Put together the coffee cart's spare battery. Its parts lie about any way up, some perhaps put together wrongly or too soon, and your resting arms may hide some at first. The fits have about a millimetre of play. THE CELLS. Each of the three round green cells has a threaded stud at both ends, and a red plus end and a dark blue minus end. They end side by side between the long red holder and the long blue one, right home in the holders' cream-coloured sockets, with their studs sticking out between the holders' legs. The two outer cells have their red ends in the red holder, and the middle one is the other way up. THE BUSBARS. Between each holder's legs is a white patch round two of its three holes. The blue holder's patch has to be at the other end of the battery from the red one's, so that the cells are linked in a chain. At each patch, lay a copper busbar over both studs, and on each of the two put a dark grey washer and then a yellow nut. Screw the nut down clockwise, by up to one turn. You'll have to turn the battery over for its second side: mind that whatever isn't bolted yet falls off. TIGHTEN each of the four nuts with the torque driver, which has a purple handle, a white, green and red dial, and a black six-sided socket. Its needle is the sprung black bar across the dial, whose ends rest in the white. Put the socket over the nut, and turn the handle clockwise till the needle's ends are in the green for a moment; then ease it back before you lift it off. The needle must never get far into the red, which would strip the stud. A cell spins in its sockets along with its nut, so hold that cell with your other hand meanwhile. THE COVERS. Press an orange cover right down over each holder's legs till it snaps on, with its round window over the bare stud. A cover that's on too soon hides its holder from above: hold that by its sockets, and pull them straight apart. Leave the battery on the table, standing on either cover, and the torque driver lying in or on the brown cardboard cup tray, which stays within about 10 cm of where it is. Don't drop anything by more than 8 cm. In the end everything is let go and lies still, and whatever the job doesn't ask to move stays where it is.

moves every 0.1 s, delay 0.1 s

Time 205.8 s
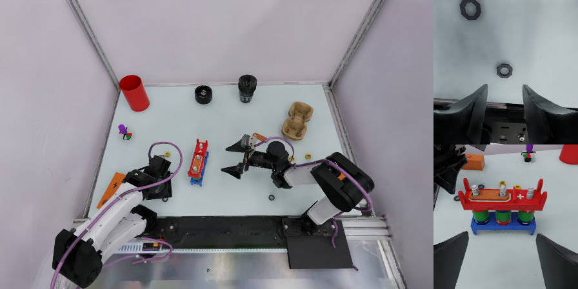C560 R504705355402505520520501598087 L443731329496594533599501510044

hold
hold
hold
L501509504501502499500
L503515508503504498500
L504519510504506498500
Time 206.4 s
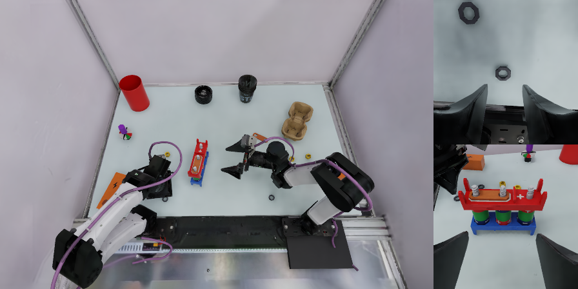C560 R504705355402505520520501598087 L443732330497594534600500510044

L504516507503505499500
L503512505502504499500
L502510502500502500500
L500510500
L500509499
